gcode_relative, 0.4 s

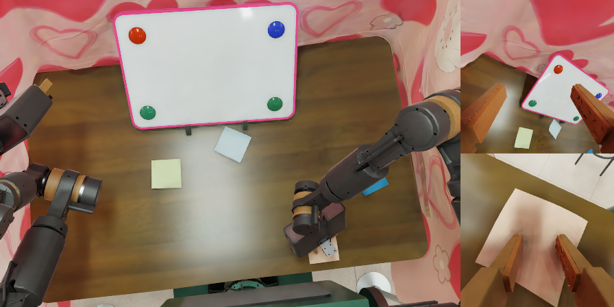R 138 -195 17, -44 -21 -87, -44 90 1, 26. L 480 346 372, 73 -19 -65, 21 -84 49, 53. Camera 199 24 1132, 17 -2 -98, -11 -99 0

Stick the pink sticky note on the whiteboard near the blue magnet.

T1 G91 G1 X-9.5 Y-3.9 Z-0.8 A0.0 B0.0 C0.0 S26.0
T2 G91 G1 X0.0 Y0.0 Z0.0 A0.0 B0.0 C0.0 S52.0
